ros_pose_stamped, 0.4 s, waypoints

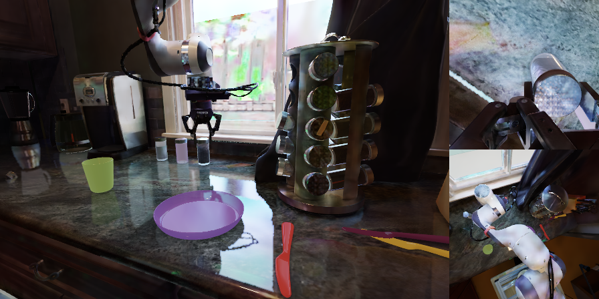R 683 28 91, 0 0 -100, -62 79 0, 45. Camera -36 -393 252, 88 41 -23, 42 -91 -3
pose: {position: {x: 0.6828, y: 0.0282, z: 0.0907}, orientation: {x: -0.327, y: 0.945, z: 0.001, w: 0.000}}
gripper: {position: 0.0453}

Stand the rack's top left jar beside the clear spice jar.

pose: {position: {x: 0.6867, y: 0.0287, z: 0.0867}, orientation: {x: -0.326, y: 0.945, z: 0.001, w: -0.001}}
gripper: {position: 0.0050}
